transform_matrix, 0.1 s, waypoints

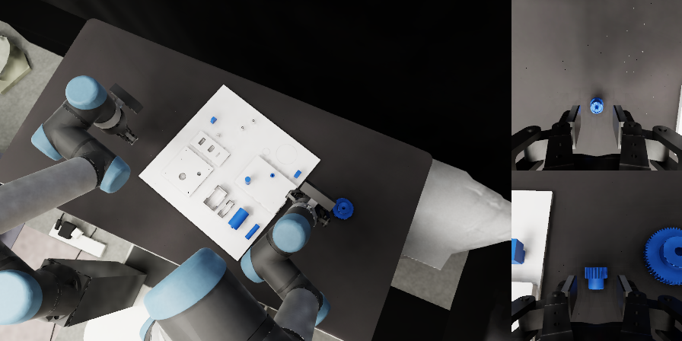R 502 -311 35, 48 -13 -87, -26 -97 0, 36. L 471 259 53, 0 0 -100, -30 -96 0, 30. Camera 269 -231 1130, 22 9 -97, 39 -92 0
right matrix: 0.838 -0.257 0.482 0.502 -0.223 -0.966 -0.127 -0.311 0.499 -0.001 -0.867 0.035; gripper: 0.036
left matrix: 0.955 -0.295 -0.003 0.471 -0.295 -0.955 0.001 0.259 -0.003 0.000 -1.000 0.053; gripper: 0.030

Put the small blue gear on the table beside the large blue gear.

right matrix: 0.840 -0.257 0.477 0.507 -0.224 -0.966 -0.126 -0.311 0.494 -0.001 -0.870 0.030
left matrix: 0.957 -0.290 0.001 0.471 -0.290 -0.957 0.001 0.259 0.001 -0.002 -1.000 0.052
